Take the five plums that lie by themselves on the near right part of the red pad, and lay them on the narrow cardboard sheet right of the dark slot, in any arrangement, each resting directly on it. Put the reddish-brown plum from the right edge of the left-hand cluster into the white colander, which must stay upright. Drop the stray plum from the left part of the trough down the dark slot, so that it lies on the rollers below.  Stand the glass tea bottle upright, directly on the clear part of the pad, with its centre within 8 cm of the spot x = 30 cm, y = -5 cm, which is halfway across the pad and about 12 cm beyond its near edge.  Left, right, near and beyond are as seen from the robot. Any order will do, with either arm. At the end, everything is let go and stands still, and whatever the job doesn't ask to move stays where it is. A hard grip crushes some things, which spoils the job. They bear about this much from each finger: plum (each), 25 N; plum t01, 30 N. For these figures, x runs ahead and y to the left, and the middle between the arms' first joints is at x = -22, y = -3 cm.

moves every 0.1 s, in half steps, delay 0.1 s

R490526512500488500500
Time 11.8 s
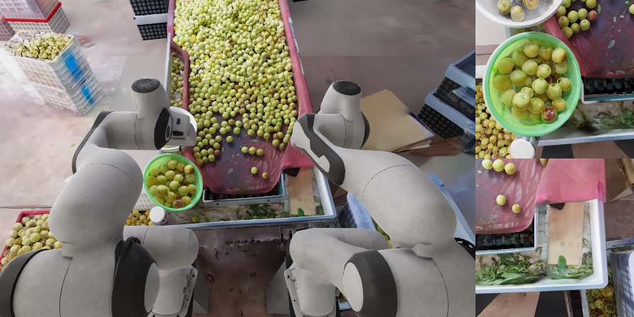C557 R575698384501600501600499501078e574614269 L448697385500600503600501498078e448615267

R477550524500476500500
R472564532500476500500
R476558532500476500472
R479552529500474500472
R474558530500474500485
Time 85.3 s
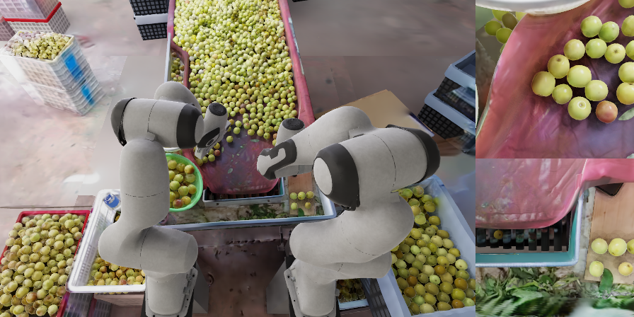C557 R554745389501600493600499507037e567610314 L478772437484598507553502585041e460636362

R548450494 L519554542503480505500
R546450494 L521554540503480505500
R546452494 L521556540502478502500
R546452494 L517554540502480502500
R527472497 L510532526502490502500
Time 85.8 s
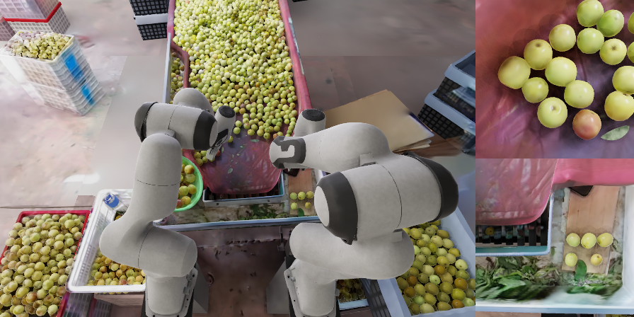C557 R566732388501600493600499507037e566608299 L483787447481598506536502593041e466650370

R508490499 L511526518502490502500
R500500502 L509526518502488502500
L507528518502492502500
L508526514502492500500
L504516511502492500500
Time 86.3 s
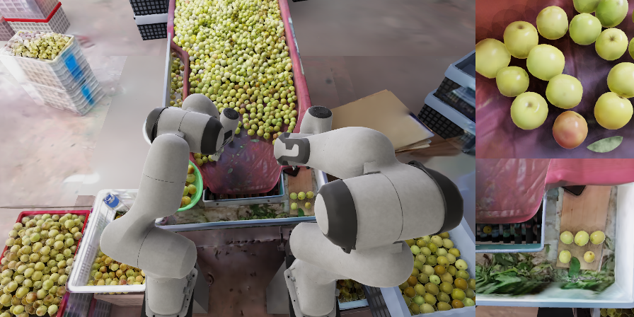C557 R568731387501600493600500507037e565608296 L486793451479598506528501596041e470659374

L502516513
L504518509500496502500
L505514507500494502500
L503512507
L501508504500498500500
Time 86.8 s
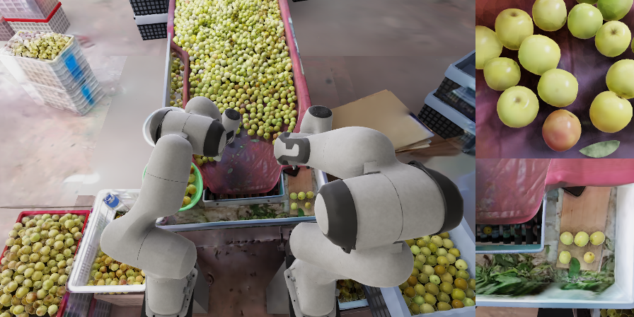C557 R568730388501600493600500507037e566608296 L486797452478597505524501597041e471663375

L499510504500496500500
L501512504500494500500
L501512504
L502504502
hold
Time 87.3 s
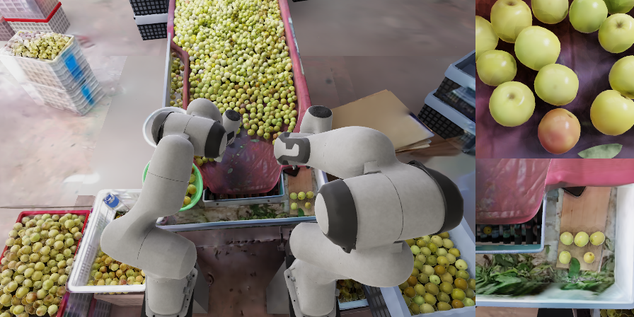C557 R568730388501600493600500507037e566608296 L487799453478598504522500598041e471666376

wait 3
L491516504502506500500
L486530508502512500500
L488530508502510500500
L493522507
L497514508500504500500
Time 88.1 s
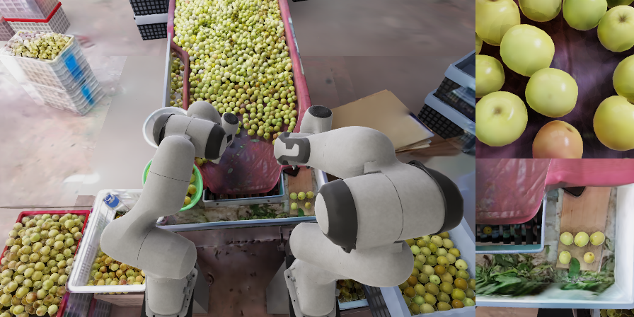C557 R568731388501600493600500507037e566608296 L484804454478597506527500596041e471669377

L495520503
L493522503
L495516503
L495514503
L500512502
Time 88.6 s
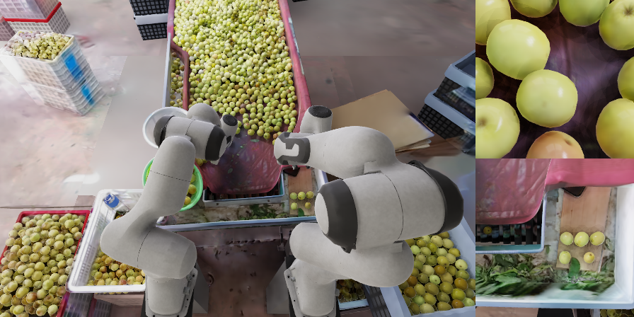C557 R568731388501600493600500507037e566608296 L483808454478597506528500596041e471672378

L497512504
L497512504
L497510504500500500489
L500506502500500500489
hold
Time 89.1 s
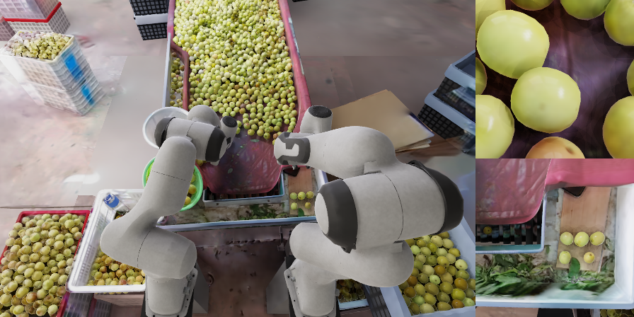C557 R568731388501600493600500507037e566608296 L483810455478597506528500596032e471674378

hold
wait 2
L498472502502506502500
L498442502503512505500
L494402499505518507500
L492388497505520507500
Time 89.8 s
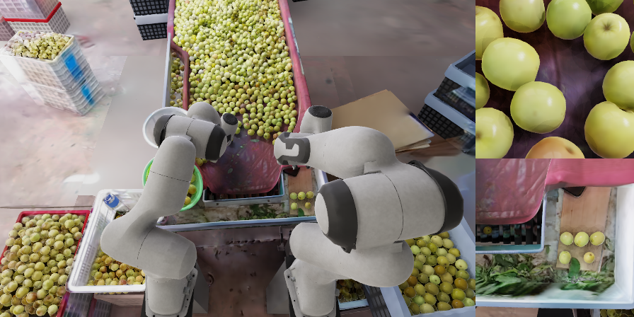C557 R568731388501600493600500507037e566608296 L483799456476597510536499593032e471666375

L480386498507520507500
L471388501506520509500
L457394502506522509500
L450398507505522507500
L435420511505520507500
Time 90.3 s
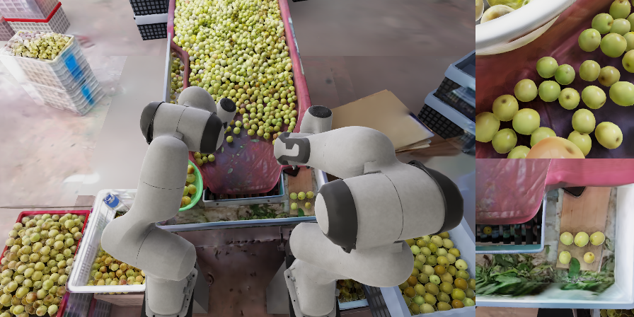C557 R568731388501600493600500507037e566608296 L474769458472594521554497584032e468645367

L428440514505518507500
L431468512505516505500
L437480513504514503500
L437486513503514505500
L436492515503514505500
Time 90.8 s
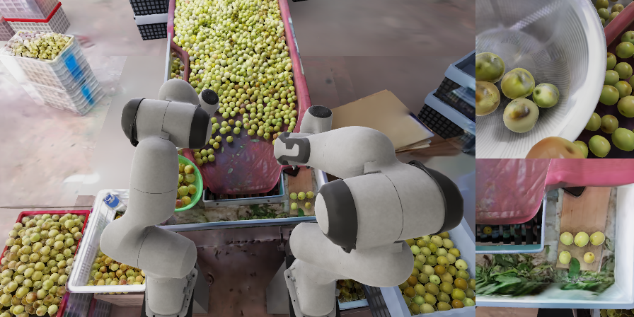C557 R568731388501600493600500507037e566608296 L456760463470591529565497576032e461639364

L436496515505514505500
L434502515503514505500
L434510517503514505500
L436516519503512505500
L438518519505512505500
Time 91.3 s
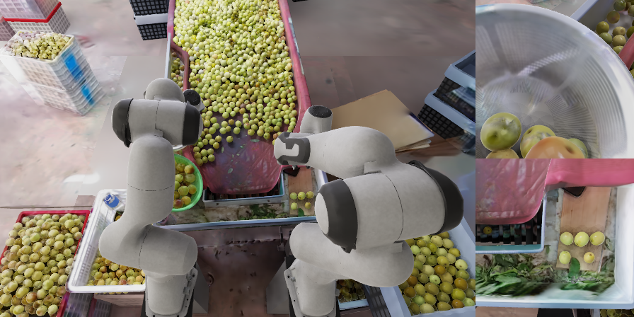C557 R568731388501600493600500507037e566608296 L438760467470589535574498568032e455642367

L442528516505514505500
L447538515506514503500
L451544514504514503500
L472524511502508502500
L484520507502506502500
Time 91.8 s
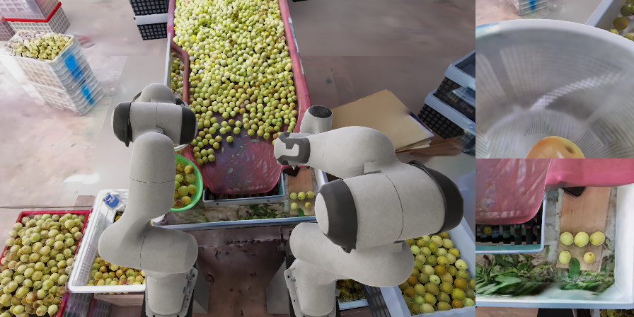C557 R568731388501600493600500507037e566608296 L424769470471587541580499559032e452650373

L491526504501508504500
L487532502502506502500
L489526504504504501500
L495516505504504503500
L498520502502504502500
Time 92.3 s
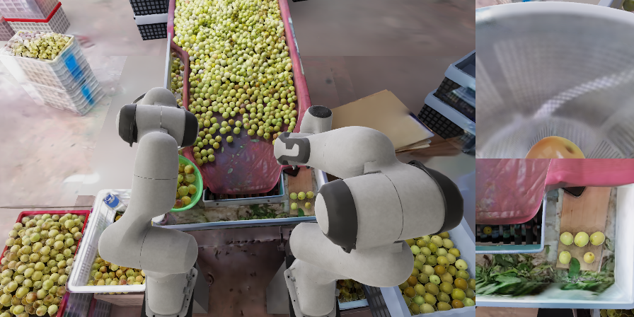C557 R568731388501600493600500507037e566608296 L422775472471585544583500555032e452656375

L500520500
L498512502
L498512502502502500500
L500510500
L500512498
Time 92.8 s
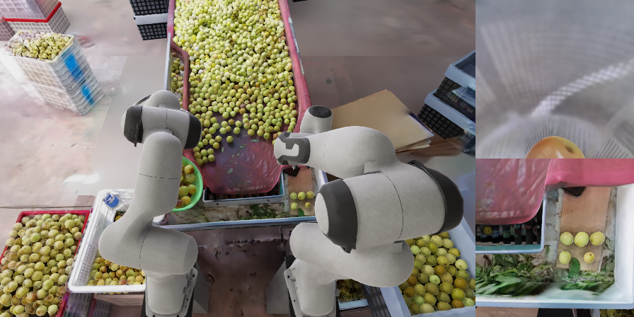C557 R568731388501600493600500507037e566608296 L422779472471585545584500554032e454660377

L500510500
L500510500
L500506500
hold
hold
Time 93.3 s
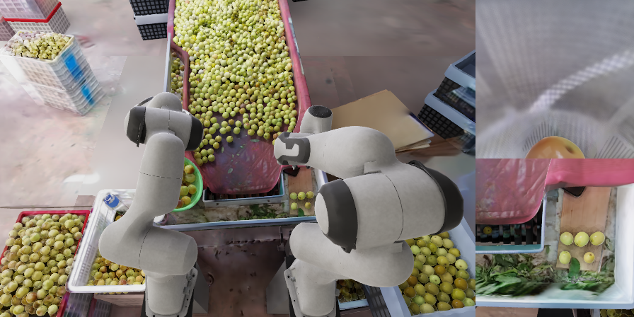C557 R568731388501600493600500507037e566608296 L422780472471585545584500554032e454662378

hold
hold
L502496498500500500509
L500494498500500500509
L501468496494504497506
L499444492489506494500
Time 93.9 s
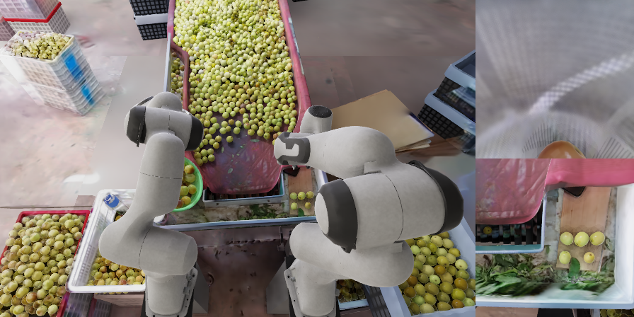C557 R568731388501600493600500507037e566608296 L423779471472585544585500553040e451657375

L496418479483508493500
L496416465481510493500
L508434443481510491538
L508442434481510491538
L503460427483510491524
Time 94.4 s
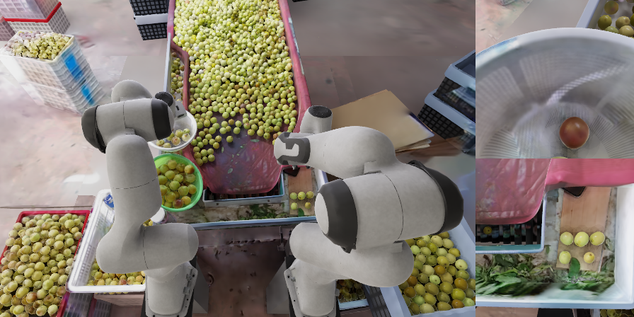C557 R568731388501600493600500507037e566608296 L422759462481592533589502546075e436639363

L502468431485510491500
L502480431487508494500
L504484430487508494500
L504488430487508494500
L503492427487508494500
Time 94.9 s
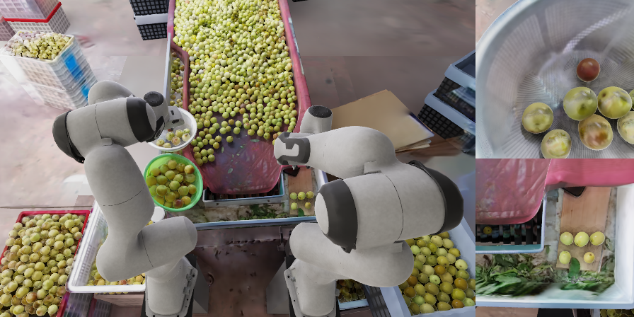C557 R568731388501600493600500507037e566608296 L423754443489597522592502539076e431628351

L503496427487508494500
L504496430487508494500
L502494429487508494500
L502494429487508494500
L503494427487508494500
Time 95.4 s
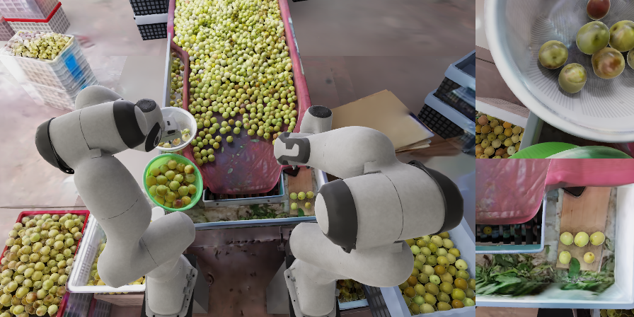C557 R568731388501600493600500507037e566608296 L424753425495599511595501532076e430621341

L502496429487508494500
L502496429487508494500
L502494429487508494500
L502494429487508494500
L502494429487508494500
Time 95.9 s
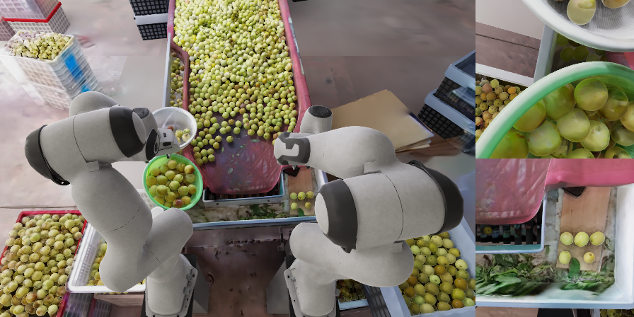C557 R568731388501600493600500507037e566608296 L424753406501600498597500526076e433616332

L504496430487508494500
L502496431489508494500
L502496431489508494500
L502498429487508494500
L502498429487508494500
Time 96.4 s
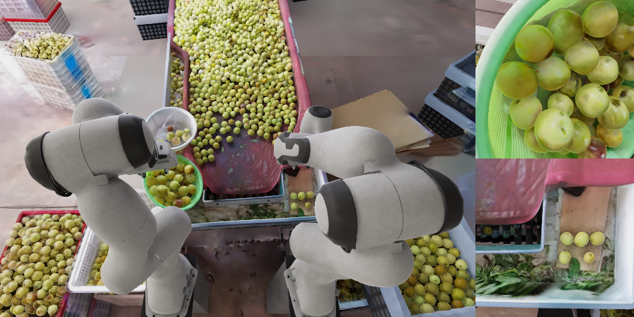C557 R568731388501600493600500507037e566608296 L425753387506599486598497519076e439612324

L502500431489508494500
L500504431489508494500
L502508433487506494500
L499506461492504497500
L499508471494504497500
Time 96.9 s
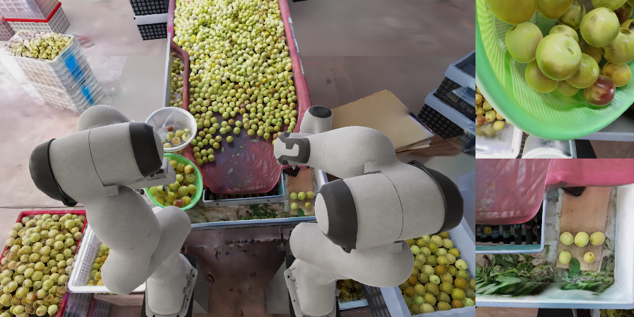C557 R568731388501600493600500507037e566608296 L425754371510596475599493514076e444610319

L500510467494506497500
L499510469494504497500
L497510481496502499500
L499512486496504499500
L499514482
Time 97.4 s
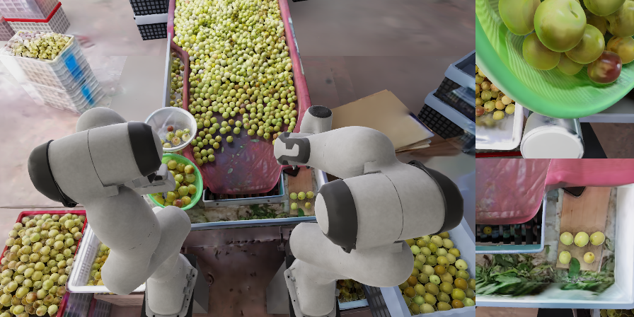C557 R568731388501600493600500507037e566608296 L426757365511595470599492511076e443610320

L498514487498502498500
L499512492496502499500
L499514496
L498510500
L498510500498502498500
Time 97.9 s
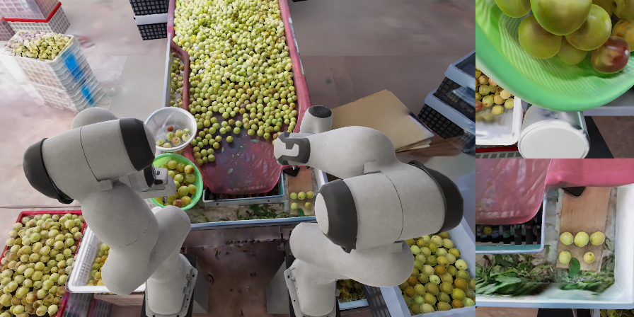C557 R568731388501600493600500507037e566608296 L426760362512594468599491511076e439611322

L498512498
L498510500
L498504502
hold
hold
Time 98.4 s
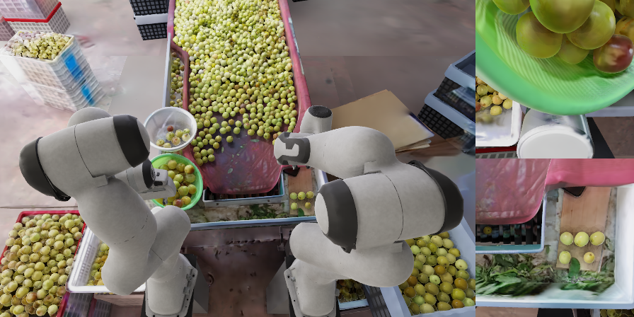C557 R568731388501600493600500507037e566608296 L426762362512594467599491510076e435613325

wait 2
L501520492
L505540485
L504534489
L501528492
L499522494
L504526491
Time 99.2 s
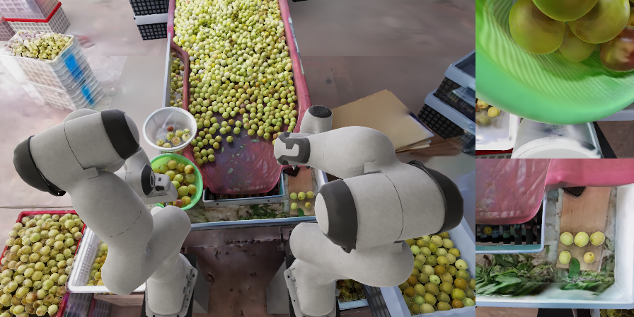C557 R568731388501600493600500507037e566608296 L426769359512594467599491510076e429616329

L503526492
L501518496
L503518496
L503518496
L501516496
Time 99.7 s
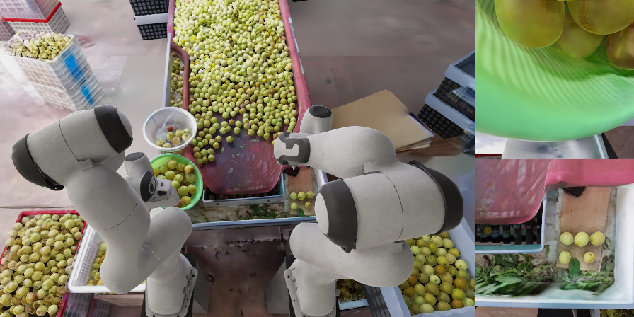C557 R568731388501600493600500507037e566608296 L427774358512594467599491510076e424619334

L501514496
L501510496
L500510498
L500508498
L502506500
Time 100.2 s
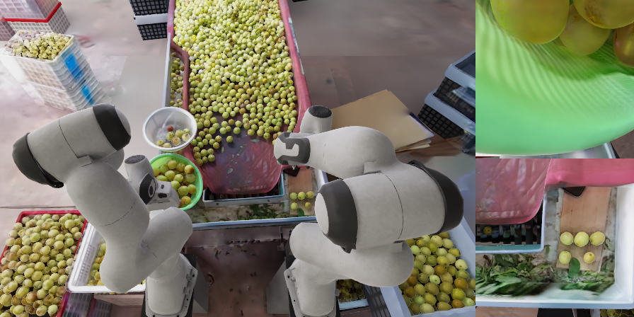C557 R568731388501600493600500507037e566608296 L428776357512594467599491510076e422621336

L500502500500500500479
L500502500500500500479
L500502500500500500491
L498502500500500500494
L498502500500500500494
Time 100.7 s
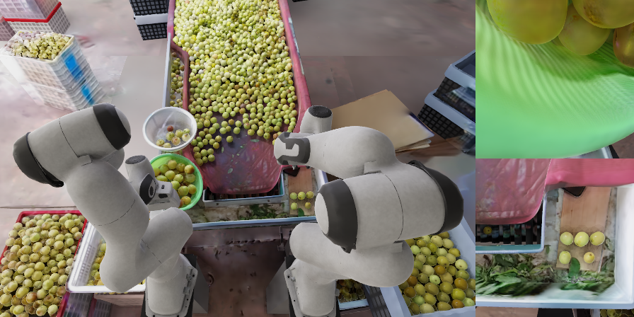C557 R568731388501600493600500507037e566608296 L428776357512594467599491510062e424620335

L500502500500500500494
L499482496500500500504
L497462491
L494446489
L496446487
L496450489
L496450489
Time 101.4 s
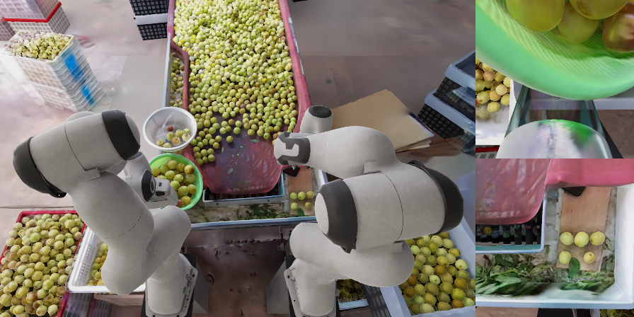C557 R568731388501600493600500507037e566608296 L427766355512594467599491510062e434613324

L496448489
L496448489
L496450489
L496450489
L496450489494500501500
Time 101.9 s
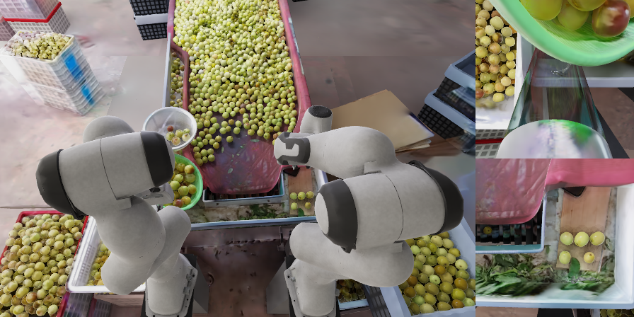C557 R568731388501600493600500507037e566608296 L426753352512594467599491510062e453609311

L496450489489500502500
L497448491489500504500
L495448493491500504500
L495428485487500506500
L493412482482500507500
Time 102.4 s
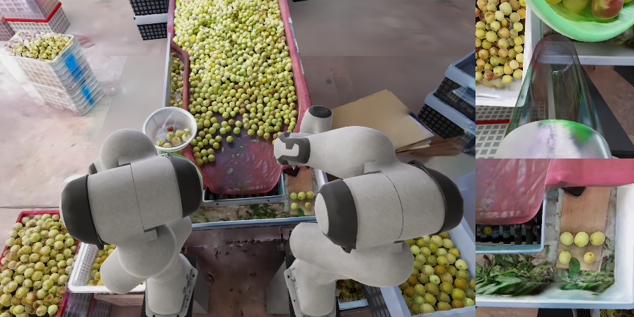C557 R568731388501600493600500507037e566608296 L424739349508590458599496511062e466610297

L497408493489500504500
L502420500
L525452519
L547474535
L560494549
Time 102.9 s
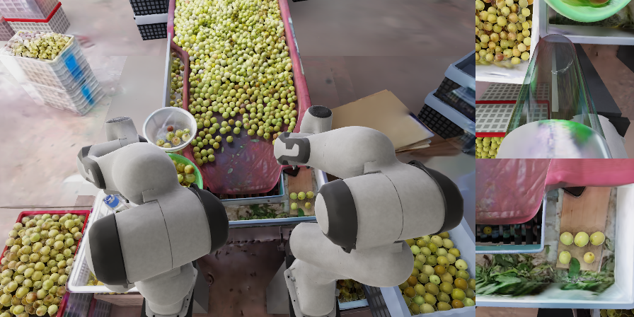C557 R568731388501600493600500507037e566608296 L428723352506589454599498510062e474613287

L556498549
L551500546
L553502546
L555506546
L553506546
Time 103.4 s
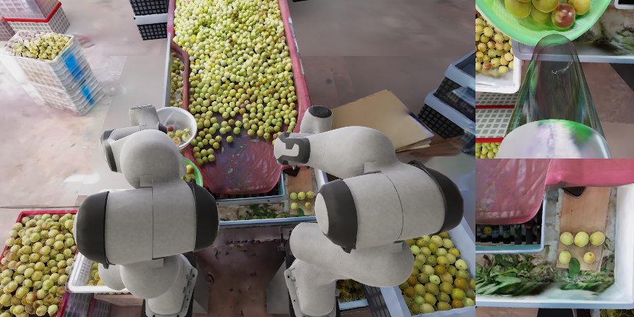C557 R568731388501600493600500507037e566608296 L443723364506588454599498510062e470611292

L550506548
L552506548
L553508546
L553508544
L553506546
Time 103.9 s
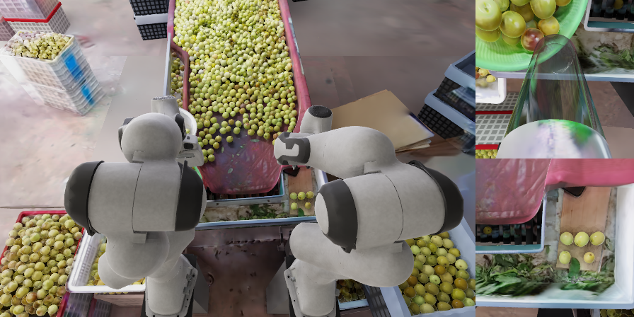C557 R568731388501600493600500507037e566608296 L456726375506588454599498511062e463609303

L555506546
L553506546
L551508546
L550506548
L552506548
